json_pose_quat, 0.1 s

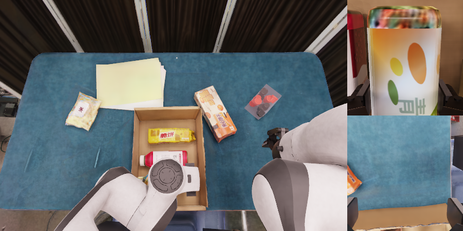R 330 -253 311, -2 -1 -100, -100 0 2, 85. L 270 8 98, -1 1 -100, -100 -9 1, 55. Camera 248 -4 876, 33 1 -94, 7 -100 1
{"right": {"position": [0.330, -0.253, 0.311], "rotation": [0.011, 0.706, -0.708, -0.006], "gripper": 0.085}, "left": {"position": [0.270, 0.008, 0.098], "rotation": [0.001, 0.739, -0.674, -0.005], "gripper": 0.055}}

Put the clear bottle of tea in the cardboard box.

{"left": {"position": [0.269, 0.005, 0.075], "rotation": [0.002, 0.738, -0.675, -0.004], "gripper": 0.042}}
